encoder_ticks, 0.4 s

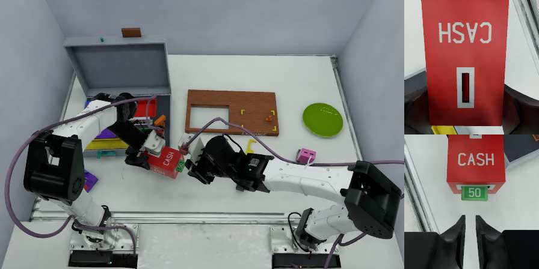R joints 62 79 44 0 -5 -3, 173 40 151, 30 75 -58, 93 -38 0, 12. L joints -12 93 63 -68 43 103, 230 164 120, -25 -64 -72, -93 37 -1, 72. Camera -166 6 976, 49 0 -87, 1 -100 0
2749,2952,2554,2043,1993,2010,12,1910,3110,2760,1280,2541,3219,72

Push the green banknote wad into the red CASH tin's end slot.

2753,2960,2562,2035,2006,2013,12,1909,3107,2754,1283,2541,3214,59
